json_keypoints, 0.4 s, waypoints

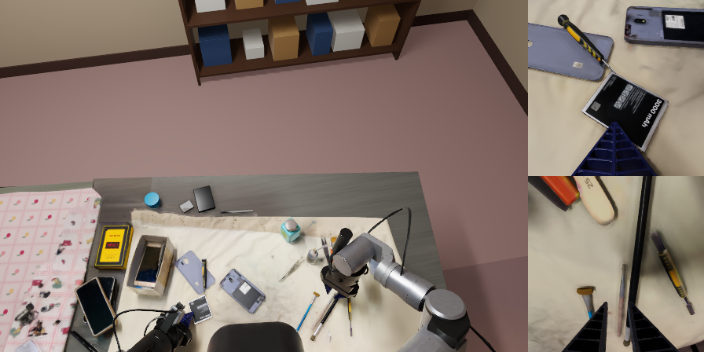R 309 -267 51, -12 9 -99, -60 -80 0, 23. L 279 200 15, 62 -46 -64, -60 -80 0, 0. Camera 65 -45 1320, 48 -2 -88, -5 -100 -1
{"right": {"points": [323.1, -277.9, 169.7, 322.0, -249.5, 51.1, 296.2, -284.2, 50.9]}, "left": {"points": [205.4, 255.7, 91.6, 273.3, 192.4, 14.9, 285.3, 208.4, 14.9]}}

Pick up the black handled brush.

{"right": {"points": [340.3, -321.1, 160.1, 338.9, -291.2, 41.8, 311.1, -325.1, 41.7]}, "left": {"points": [205.5, 255.7, 91.5, 273.5, 192.4, 14.9, 285.5, 208.3, 15.0]}}
